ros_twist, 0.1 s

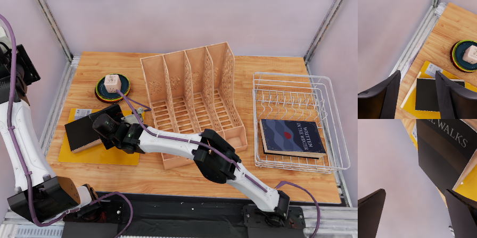R 278 310 138, 69 50 -52, -46 -25 -85, 84. L 312 474 376, 79 42 -44, 47 -88 1, 45. Camera -189 -7 953, 52 3 -85, 3 -100 -2

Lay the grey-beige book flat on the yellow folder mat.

right_twist: {linear: {x: 0.007, y: -0.041, z: 0.194}, angular: {x: 0.17, y: -0.22, z: 0.01}}
right_gripper: {position: 0.084}
left_twist: {linear: {x: 0.000, y: 0.000, z: 0.000}, angular: {x: 0.00, y: 0.00, z: 0.00}}
left_gripper: {position: 0.045}
